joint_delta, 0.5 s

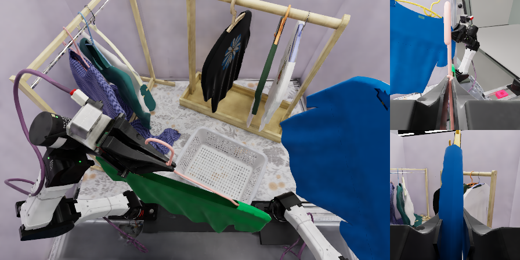R joints 19 22 138 -79 -1 1, -162 -355 537, 76 27 59, 34 -94 0, 19. L joints -58 54 98 -16 48 -22, -30 87 607, -32 -89 31, -94 34 -1, 5. Camera -177 31 961, 52 2 -85, 2 -100 -1

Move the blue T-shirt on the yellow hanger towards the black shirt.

R580545351566451522481 L500500500500500500495
